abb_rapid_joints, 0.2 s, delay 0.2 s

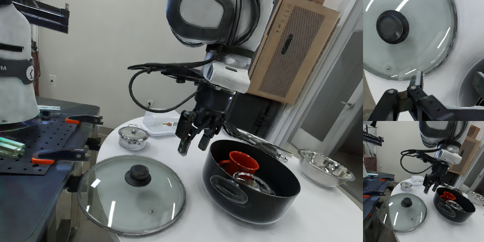R joints -21 12 1 -141 -3 151 43, 445 -159 127, -4 1 -100, 86 51 -3, 65. Camera 274 -510 335, 31 88 -35, 94 -22 27
MoveAbsJ [-20.9,12.0,1.1,-141.2,-2.5,151.4,42.6], vmax, fine, tool0;
g_MoveTo 65.2;

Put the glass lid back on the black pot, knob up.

MoveAbsJ [-24.8,4.9,-1.1,-159.4,-2.0,164.6,35.5], vmax, fine, tool0;
g_MoveTo 65.5;
